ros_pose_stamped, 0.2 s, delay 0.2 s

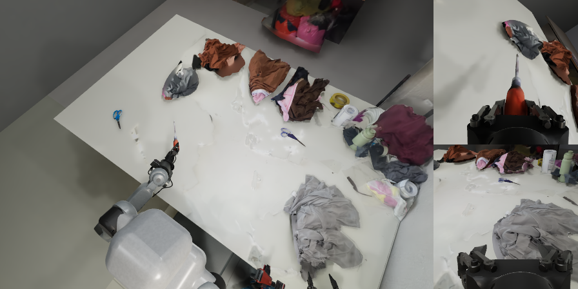R 296 -572 267, 70 41 -59, 48 -88 -3, 89. L 466 378 131, 80 38 -46, 58 -36 73, 34. Camera 120 -162 1367, 36 25 -90, 57 -82 0
right_pose: {position: {x: 0.2964, y: -0.5718, z: 0.2671}, orientation: {x: -0.864, y: -0.214, z: -0.437, w: 0.127}}
right_gripper: {position: 0.0894}
left_pose: {position: {x: 0.4662, y: 0.3779, z: 0.1310}, orientation: {x: 0.653, y: 0.550, z: 0.504, w: 0.133}}
left_gripper: {position: 0.0345}

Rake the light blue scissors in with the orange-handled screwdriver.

left_pose: {position: {x: 0.5081, y: 0.2625, z: 0.1139}, orientation: {x: 0.752, y: 0.402, z: 0.516, w: 0.077}}
left_gripper: {position: 0.0000}
